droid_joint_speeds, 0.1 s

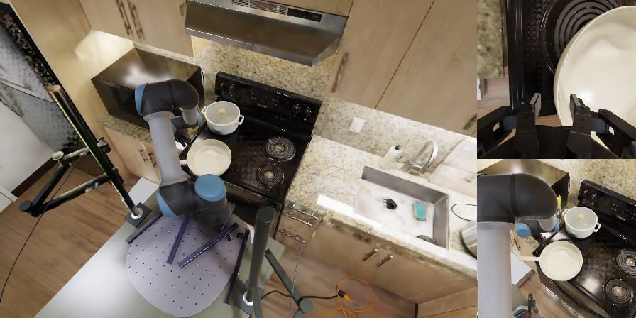R joints -138 -36 97 -141 -106 43, 398 444 170, 7 -32 -95, 0 -95 32, 38. Camera -435 -337 1446, 55 27 -79, 44 -90 0

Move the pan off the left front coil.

[0.00, 0.08, -0.01, -0.07, -0.05, 0.01, 0.55]
